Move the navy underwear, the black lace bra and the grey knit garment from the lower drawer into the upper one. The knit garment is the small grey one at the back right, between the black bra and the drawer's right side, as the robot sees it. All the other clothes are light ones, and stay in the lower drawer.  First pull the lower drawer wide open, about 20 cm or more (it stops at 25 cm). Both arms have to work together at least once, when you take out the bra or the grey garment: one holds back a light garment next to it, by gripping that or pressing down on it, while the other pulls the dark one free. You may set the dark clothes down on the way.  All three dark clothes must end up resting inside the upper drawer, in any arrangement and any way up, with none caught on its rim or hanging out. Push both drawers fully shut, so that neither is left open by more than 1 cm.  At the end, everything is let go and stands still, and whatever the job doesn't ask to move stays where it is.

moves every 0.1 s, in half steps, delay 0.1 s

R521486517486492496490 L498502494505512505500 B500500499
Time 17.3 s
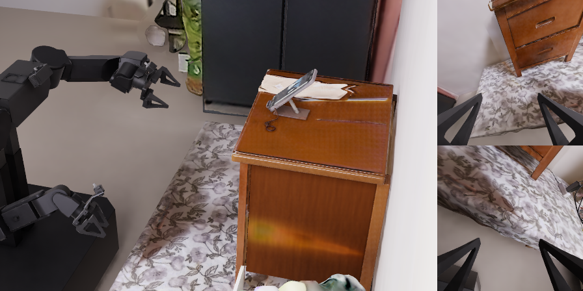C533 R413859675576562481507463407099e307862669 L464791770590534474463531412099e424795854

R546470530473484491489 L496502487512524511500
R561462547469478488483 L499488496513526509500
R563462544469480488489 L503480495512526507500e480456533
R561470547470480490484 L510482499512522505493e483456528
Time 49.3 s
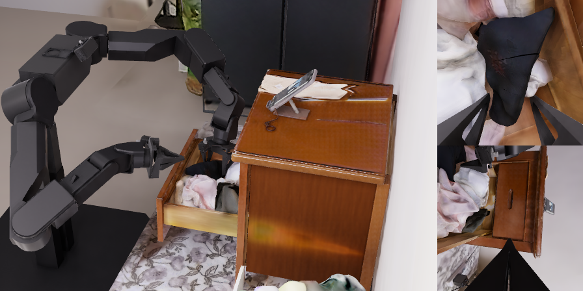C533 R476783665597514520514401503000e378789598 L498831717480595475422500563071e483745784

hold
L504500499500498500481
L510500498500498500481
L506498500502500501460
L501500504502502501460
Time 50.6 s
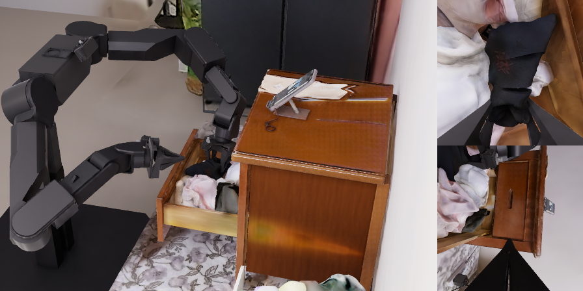C533 R477783665597514520514401503000e378789598 L499828716479594475418498558044e483743784

L508392498491488498490
L513414501495492495490
L516412504494490493490
L511404503495484495490
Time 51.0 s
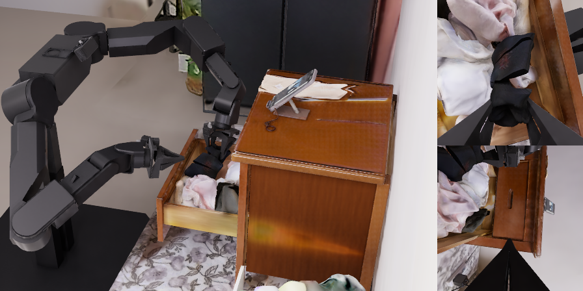C533 R477783665597514520514401503000e378789598 L499816716479593470414497551044e482735789

L514394507494486493490
L516390504492484494490
L509394504493482496490
L506394507494484493490
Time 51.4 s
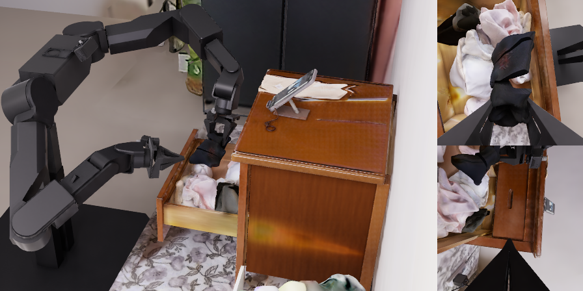C533 R477783665597514520514401503000e379789599 L500803717482592466408496539044e480726793

R524502513500502500500 L507390504492482494490
R547506523500506500500 L502390501492482494490
R558506535502508500500 L502394501494482493490
R559514539500508500500 L498394500495482495490
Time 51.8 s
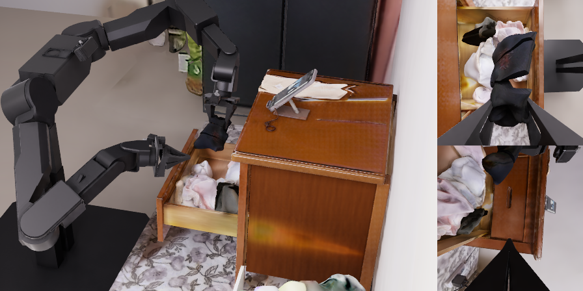C533 R481782665598514517514401502000e383791601 L501790718487592463404497527044e476718798

R563514538500508500500 L498396500494482493490
R568516539500508502500 L498396500496482493490
R544512528 L496418501497490495490
R544512526498506500500 L496420499496490493490e475464525
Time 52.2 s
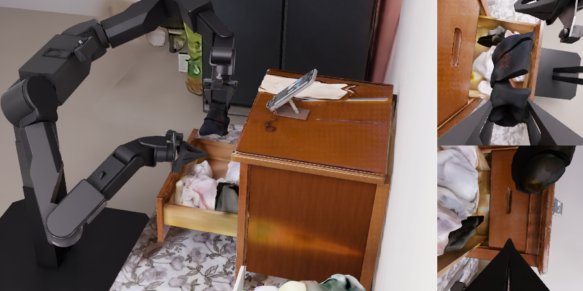C533 R494784672598514511514401500000e398798611 L501775718493592460401497511044e472709801

R552516528498510500500 L495412497495482495490e471462526
R569516545500508502500 L492390492492482492490
R546512534 L492406494493490489490
R545514524498506500500 L490408494494488491490
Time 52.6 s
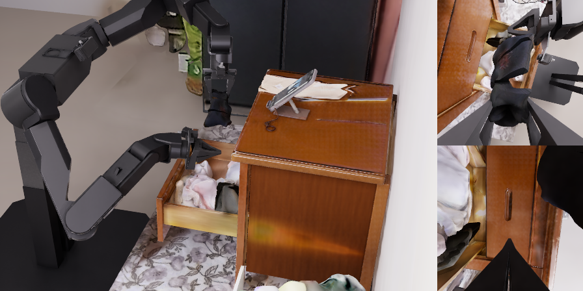C533 R504786678599514505514401499000e408801619 L502765717499592460400498498044e468704803

R553516524496508501500 L489404497495480497490
R564518540499508502500 L491388496494482491490
R556512533 L490388494493482489490
R544514520 L486402493496484493490
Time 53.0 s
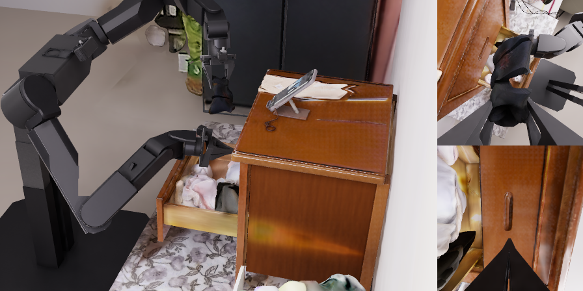C533 R515788682599514500514401499000e417802626 L502753717505591460402497483044e464697805

R535514510496504501500 L486412493496490493490
R530510511 L485420491496492493490e480478511
R519508518 L485432491496494493490e486486512
R517506512 L485448489492500494490
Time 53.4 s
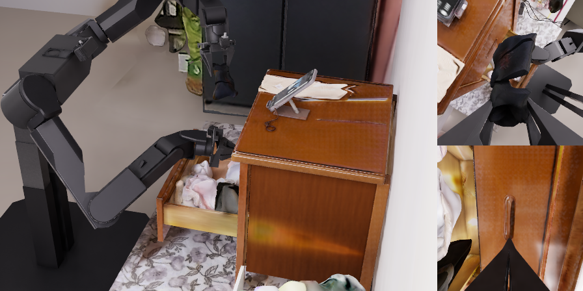C533 R522790683599514498514401498000e421801630 L502743717510591461404498472044e461693806

R518504508 L489468497497502495490
R519504510 L489472499
R516504513 L489472499497504495490
R515504511 L489472499497504495490e497500511
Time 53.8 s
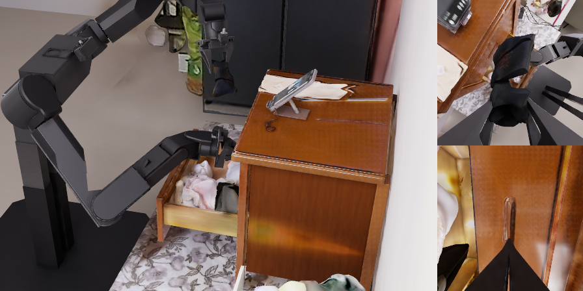C533 R525790683599514497514401498000e423800631 L501741717510591460404498471044e461693806

R515504511 L489472499e499502511
R515504511 L489480497
R507504511 L497494503
R500502510 L499494504
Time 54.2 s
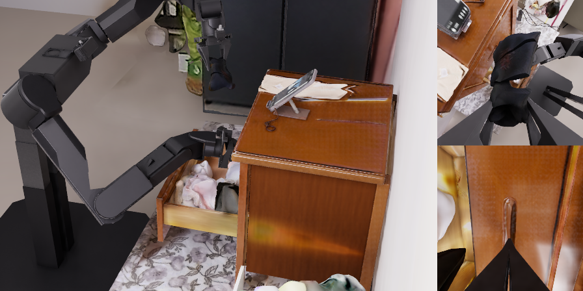C533 R528791683599514497514401498000e425800632 L500738716512590459404500473044e460693807

R499500511 L500494502
R499500511 L500496500
R499500511 L500494500
R499500511
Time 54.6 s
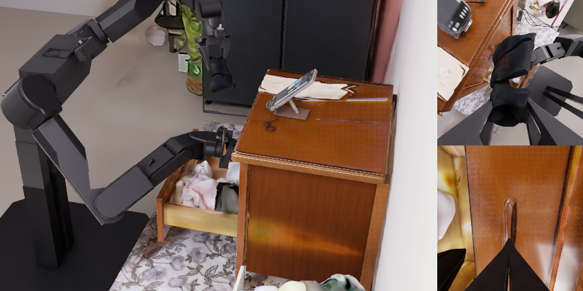C533 R528791683599515497515401499000e425800632 L500738716512590458404500473044e460693807

R498500509
R499498504
hold
hold
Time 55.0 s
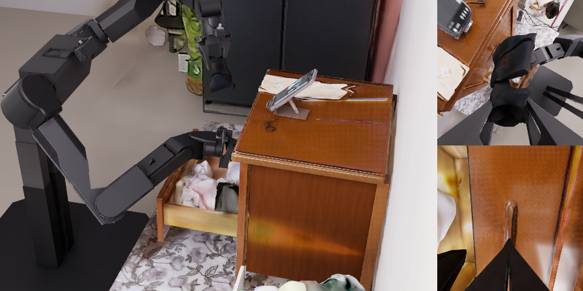C533 R528791684599514498514401500000e425800633 L500738716512590458404500473044e460693807

R510498498
R517498496
R515498492
R514498490
R515498492
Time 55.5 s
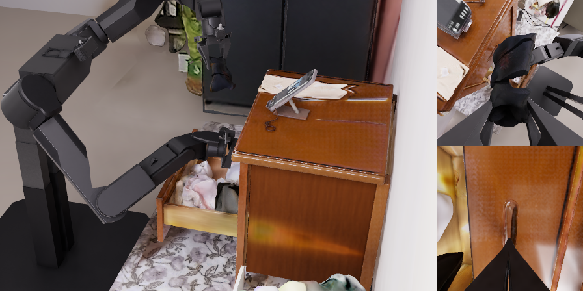C533 R530791684599514498514401500000e426799633 L500738716512590458404500473044e460694807

R516496490
R511496493
R509498496500502500514
R509498496500502500507
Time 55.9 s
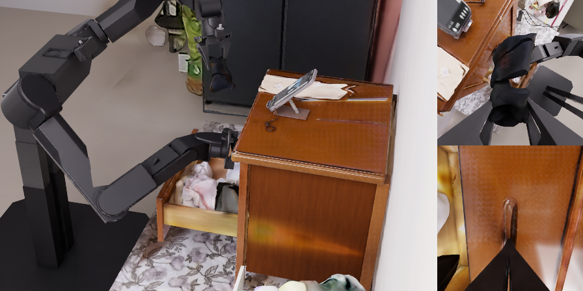C533 R532791683599514498514401500001e427798633 L500738716512590458404500473044e460694807

R511498495502500500507
R511498495
R509500494
R508500490
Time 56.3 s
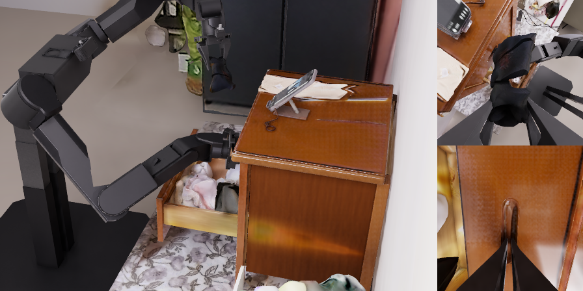C533 R533792683599514499514401499007e427798634 L500738716512590458404500474044e461694807

R507498486
R507500486
R507500486
R507500486
R507500486
R507500486
R507500486
R507500486
R507500486
R507498488
R507498486
R504502493499504502506
R501504498499504502506
R502500500500502500508
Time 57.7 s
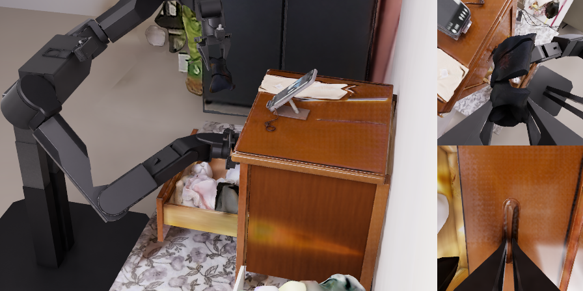C533 R533792683599515498515401499010e427798634 L500738715511590458403500474044e461694807

R504498499500500500505
R503498497
R503498497
R503498497
R503498497502502500509
R503498497500502500509
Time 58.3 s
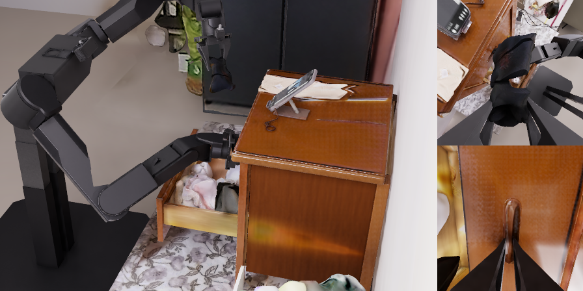C533 R533792683599515498515401500012e427798634 L500738715511590458403500474044e461694807

R501498498500502500509
R503500497500500500508
R503498497500500500508
R493500498500502500512
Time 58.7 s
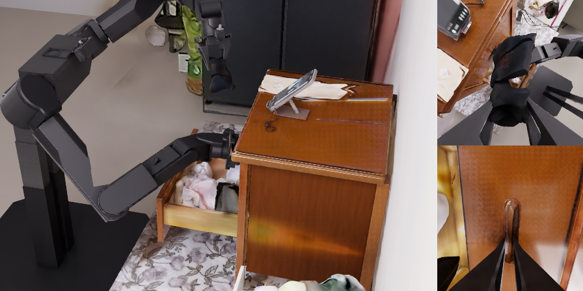C533 R533792683599514497514401500013e427798634 L500738715511590458403500474044e461694807

R484498500500502500512
R455498510500500500512 L500498500501488502490
R430494516502498500512 L500498500502478501490
R416492526504496499512 L489498499502478500490
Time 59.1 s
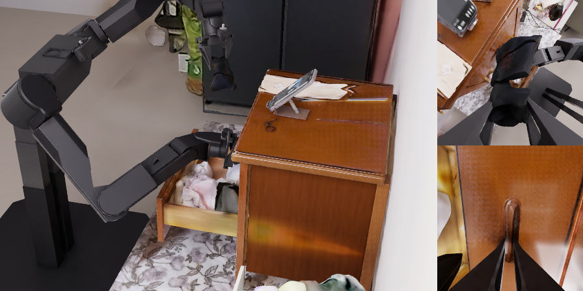C533 R530792684599514495514401500014e426799634 L502738716514590459406499466044e461693807

R414492526502496500512 L484494496504480499490e495488497
R414492526502496500512 L483488492504482499490e497490495
R414492526503494497512 L486490487500482498490
R412492527503494497512 L487498491502480500490
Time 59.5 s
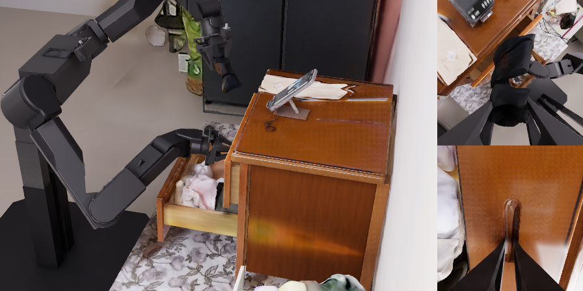C533 R516792687599514495514401500014e420804633 L502738717520591463414499449044e460692806

R410492527502494500512 L484496494504480499490
R412492527502494500512 L486488493503480497490
R412492526502494500511 L486488495501492498490e503500495
R410492527502494500511 L488490495e509512504
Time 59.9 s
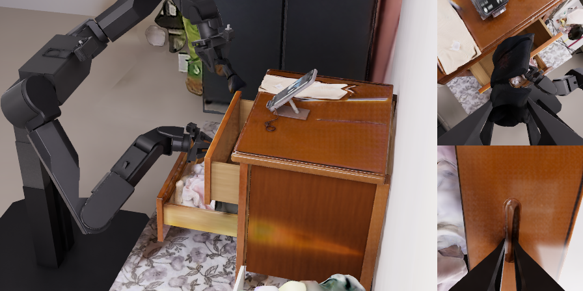C533 R502791691599514495514401500014e414809632 L501738717526591468424499435044e460691804

R410490527502494500512 L490496492
R416492525502494500512 L494506501
R423492524502494500511 L497504503
R435492521502494500511 L497502503
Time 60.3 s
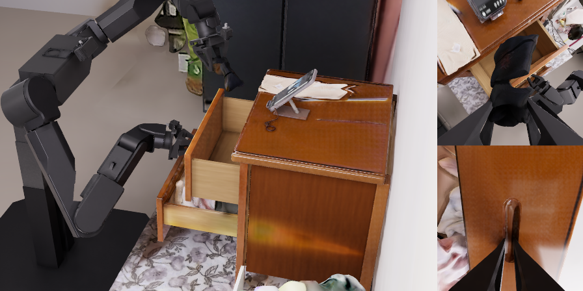C533 R489791694599514494514401500014e409813632 L500737715526591468423500436044e461692804

R443492519502494500512 L497502503
R452492514502494500512 Le507510504
R462492514502494500511 Le509510504
R466492511501494498511
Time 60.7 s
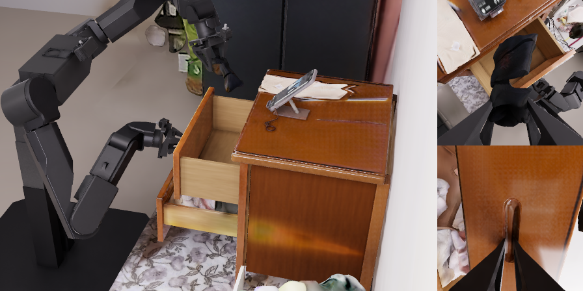C533 R482791696599514495514401500014e406815633 L500738716526591468423500436044e461692804

R466494511501496498511 L500494500
R464494513502496500511 L500494500
R466494513502494500512 L500494500
R468494512502494500511 L500494500
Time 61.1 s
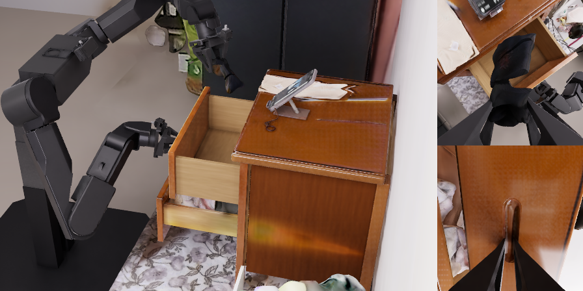C533 R479791697599514495514401500014e405816633 L500738716526591468423499436044e462693805

R469494510502496500511 L500494500
R474494511502496500511 L500496500
R479494507502496500511
R483496506502496500511
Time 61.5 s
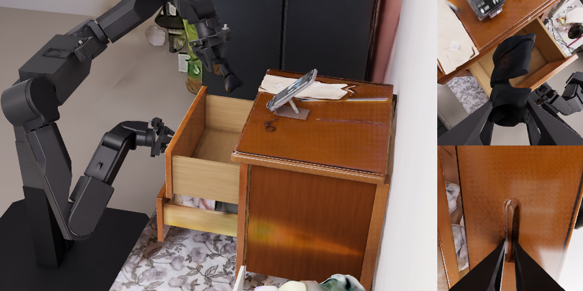C533 R476791697599514495514401500014e404816634 L500738716526591468423499437044e462693805

R483496506502496500511
R483496506500496500511
R483496506500496500511
R487494507502496500511
R491494506502496500511
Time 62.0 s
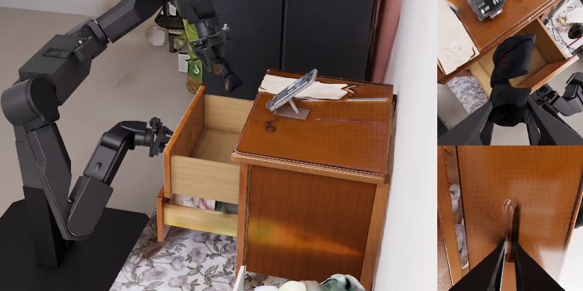C533 R475791698599514496514401500014e403816634 L500738716526591468423499437044e462693805

R495496503500498500511
R496496501500498500511
R500496500500500500511
R500494500500500500511
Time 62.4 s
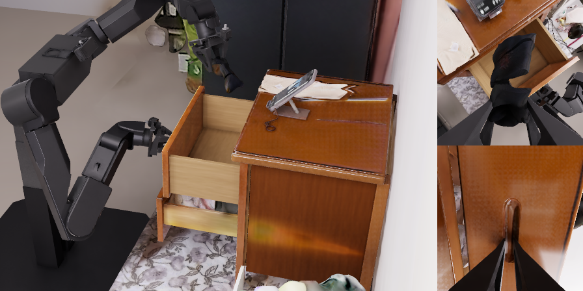C533 R474791698599514497514401500014e403816633 L500738715526591468423499437044e462693804

R500494500500500500511
R501494498500500500511
R501496498502500500511
R501496498502502500511
R502496500500500500511
R501496498500500500511
R501496498500500500511
R500498500500500500511
R500498500500500500511 L500528500500498500490
R500498500500500500511 L501558498
R500498500500500500511 L494584500
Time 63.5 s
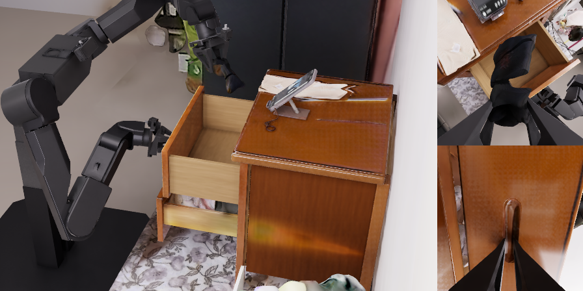C533 R474791698599514497514401500014e403816633 L501738715527590467423500436044e462694804

R500498500500500500511 L495560503505500503490
R500498500500500500511 L495554503
R500498500500500500511 L500558500500498500490
R500498500500500500511 L494584501e528542495
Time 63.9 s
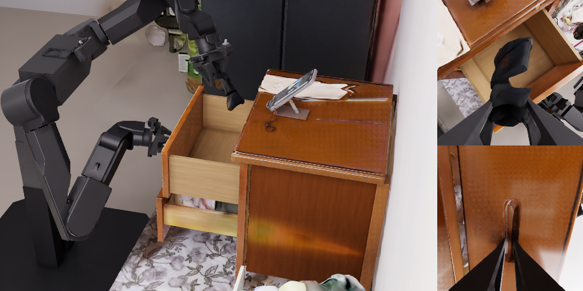C533 R474791698599514497514401500014e403816633 L501751714528590467424500435044e466699804

R500496500500500500511 L493562504505500505490e520532497
R500496500500500500511 L494554501503496503490
R500498500500500500511 L505556497500494498490
R500498500500500500511 L501574496503496503490
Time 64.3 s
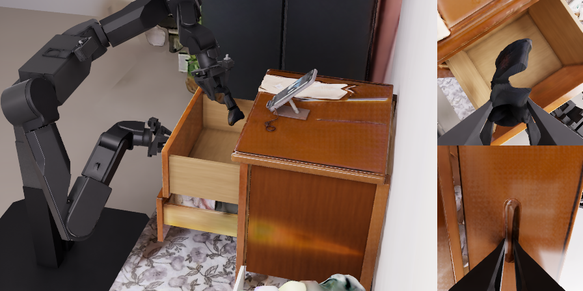C533 R474791698599514497514401500014e403816633 L502762715529590468426500432043e470705803

R500498500500500500511 L505584497503492505490
R500496500500500500511 L512576489502488501490
R500498500500500500511 L509562487503490503490
R500498500500500500511 L512562489503492503490
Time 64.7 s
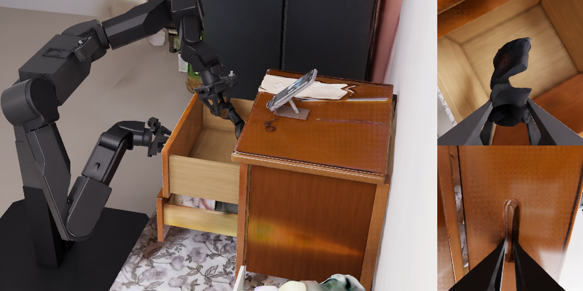C533 R474791698599514497514401500014e403816633 L504777714530591471432499427043e474713800

R500498500500500500511 L523562492502488500490
R500496500500500500511 L517550496502490501490
R500498500500500500511 L511546493502494501490
R500498500500500500511 L515538494500494500490
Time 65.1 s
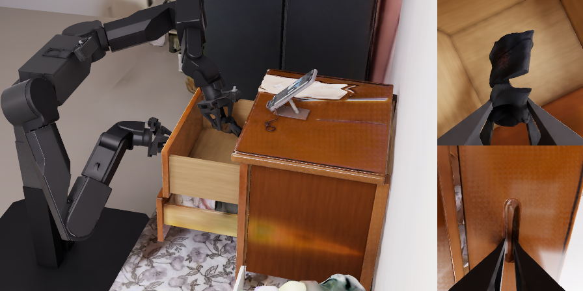C533 R474791698599514497514401500014e403816633 L506787713531591473436499423043e477719796

R500498500500500500511 L511542495500494502490
R500496500500500500511 L507530496
R500498500500500500511 L507522496
R500498500500500500511 L511518495501496498490
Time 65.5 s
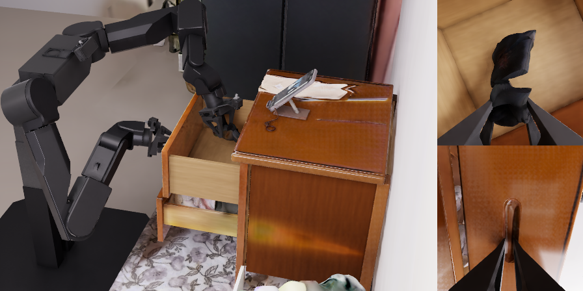C533 R474791698599514497514401500014e403816633 L507793713531591474438499422043e479723794

R500498500500500500511 L509524496
R500496500500500500511 L505526495
R500498500500500500511 L507520496
R500498500500500500511 L508518498502496501490
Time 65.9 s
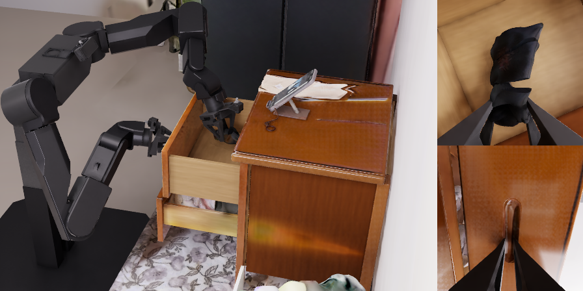C533 R474791698599514497514401500014e403816633 L508796712532591474439499421043e480725793

R500498500500500500511 L508518498
R500496500500500500511 L507516494
R500498500500500500511 L505512497
R500498500500500500511 L506508499
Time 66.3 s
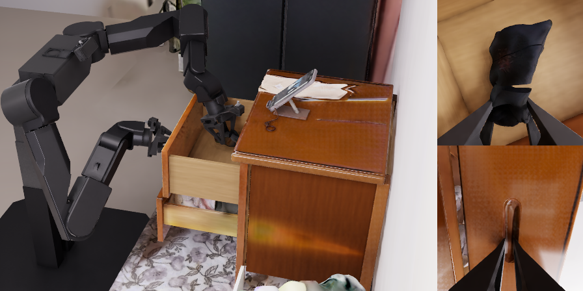C533 R474791698599514497514401500014e403816633 L508799712532591475440499420043e480727792

R500498500500500500511 L506504499
R500496500500500500511 L506504499
R500498500500500500511 L506504499
R500498500500500500511 L501504498
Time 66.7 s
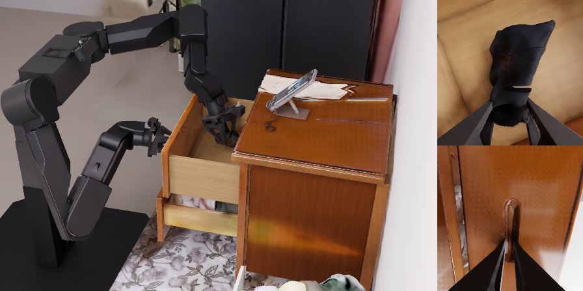C533 R474791698599514497514401500014e403816633 L509799712533591475440500420043e480727792

R500498500500500500511
R500496500500500500511
R500498500500500500511
R500498500500500500511
R500498500500500500511 L498502500500498500522
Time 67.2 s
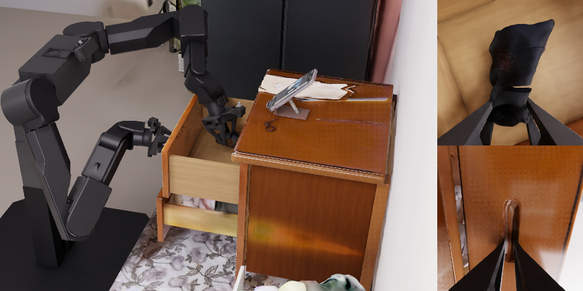C533 R474791698599514497514401500014e403816633 L509800712533591475441500420043e480727791

R500498500500500500511 L498500500500500500522
R500498500500500500511 L498500500500500500520
R500496500500500500511 L500494502
R500498500500500500511 L500494502
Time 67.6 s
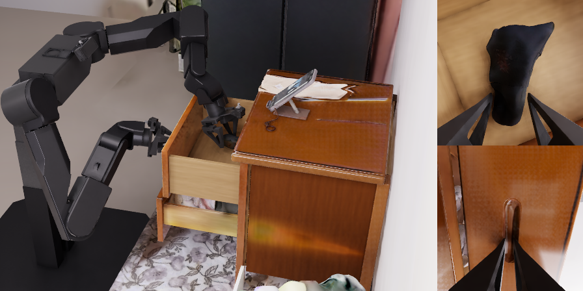C533 R474791698599514497514401500014e403816633 L509800712533591475441500420063e481727791

R500498500500500500511 L500494500
R500498500500500500511 L500494500
R500496500500500500511 L496464501
R500498500500500500511 L492436502
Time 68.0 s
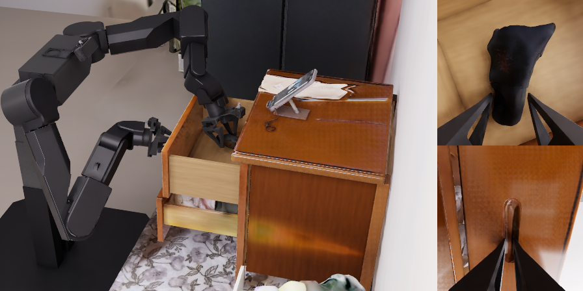C533 R474791698599514497514401500014e403816633 L509800712533591476441500419063e480726791

R500498500500500500511 L489412499
R500498500500500500511 L495398495495504495500
R500496500500500500511 L496400499
R500498500500500500511 L497406503
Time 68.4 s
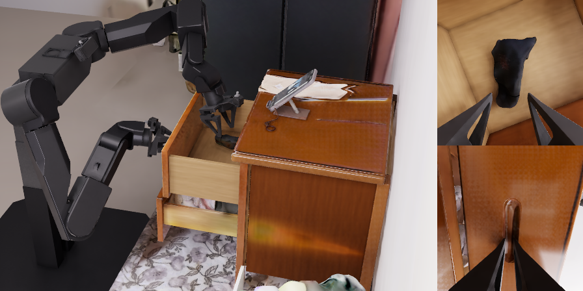C533 R474791698599514497514401500014e403816633 L507791712532592477441500419063e479721792

R500498500500500500511 L498404500497502495500
R500498500500500500511 L498402500497502495500
R500496500500500500511 L498408500497502495500
R529498493500500500511 L502418501494506493495
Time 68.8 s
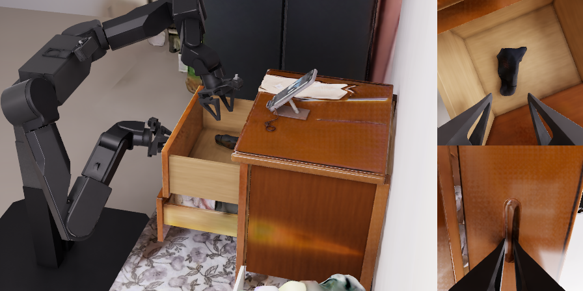C533 R474791698599514497514401500014e403816633 L506775713532592477441500420063e475711795

R558498485500500500511 L505426503492510494495
R569500480500504500511 L507438504494508493500
R580500475498506501511 L513448503491510490487
R584500474498504501511 L517458502489518488487
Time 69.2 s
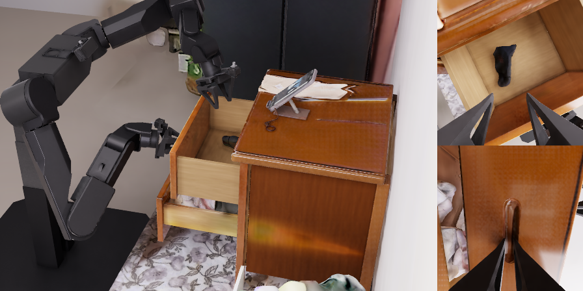C533 R480791697599514499514401500014e404815632 L505766713531591473435499424059e472707797

R578500476498504501511 L517464508489514490494
R578500476498506501511 L519470510489514490488
R582502475498506501511 L517472502487520489488
R578500476498506501511 L518476506490514492493
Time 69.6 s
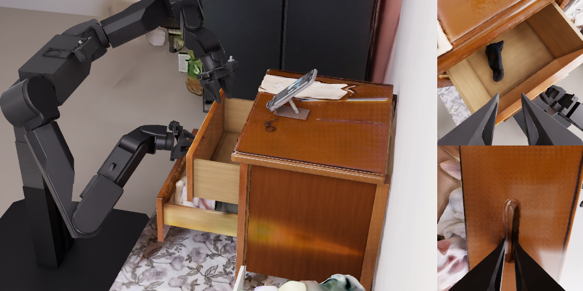C533 R493791693599514499514401500014e409811630 L506762712531587462423500436036e471708803

R578502476498506501511 L518484508490514494488
R582500475500506500511 L517488504490520492488
R576502476501506502511 L518488508490514494493
R578502476499506502511 L519488510493502498500
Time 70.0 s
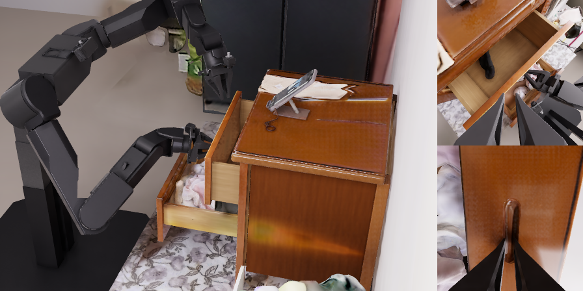C533 R506792690599514499514401500014e414807630 L507760712528583453414500449020e470710808

R582502475498504501511 L512488505
R576502476498506501511 L507488502
R571502478499506502511 L507490502
R563502480499504502511 L507490502
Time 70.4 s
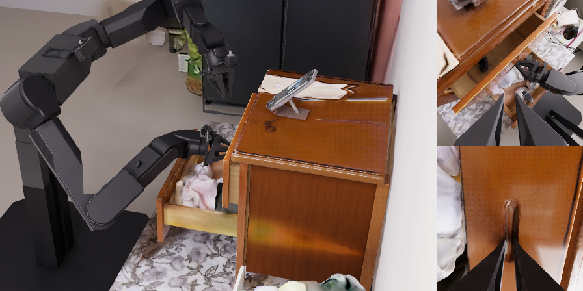C533 R518792687599514499514401499014e420803631 L508760712528583451414500450020e470711809

R559502481498504501511 L507492502
R551502483498506501511 L505494503
R540502486498506501511 L502496501
R534502487498504501511
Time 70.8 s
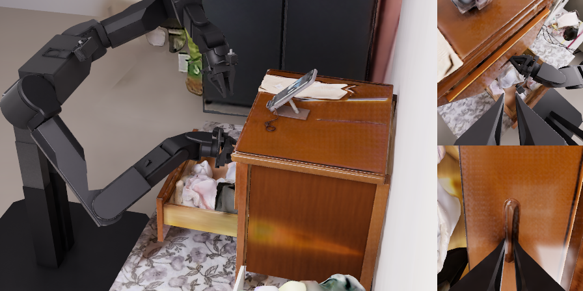C533 R526792685599514499514401499014e424801632 L509759713529582451414500449020e469711810

R530502488498504501511
R530502488499504502511
R528502489499504502511
R524502490498504501511
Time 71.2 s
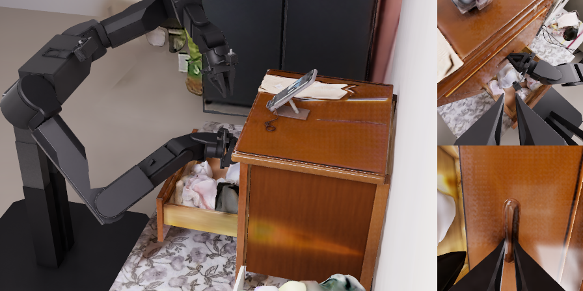C533 R529792684599514499514401499014e425799633 L509759713529582451414500449020e469711810

R522502490
R522502490
R520502491498504501496
R518502491
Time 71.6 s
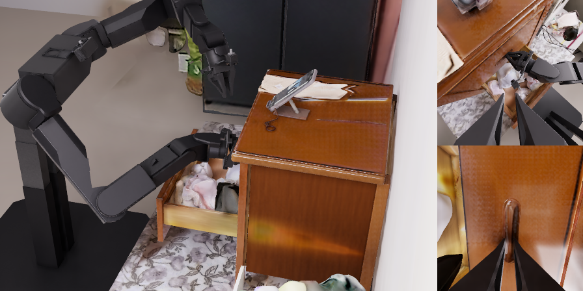C533 R531792683599514499514401499014e426799633 L509759713529582451414500449020e469711810

R516502492
R513504488499506502500
R511504487497506503500
R512504489
